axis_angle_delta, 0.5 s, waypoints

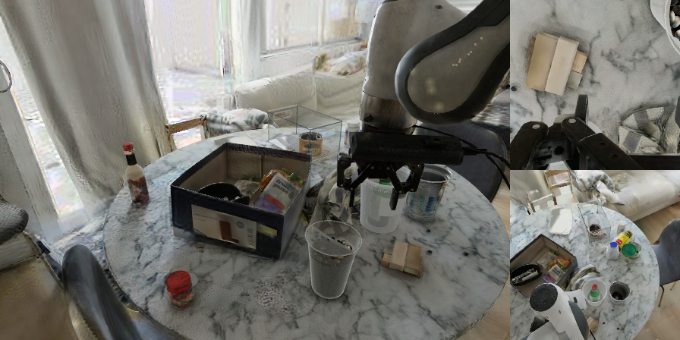R 390 44 150, 4 -4 -100, 75 66 0, 71. Camera 120 519 491, 71 -53 -46, -62 -79 -3

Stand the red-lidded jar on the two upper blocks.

position: 7.8 16.2 0.2; rotation: 0.06 0.09 0.99 34.7; gripper: 7.0
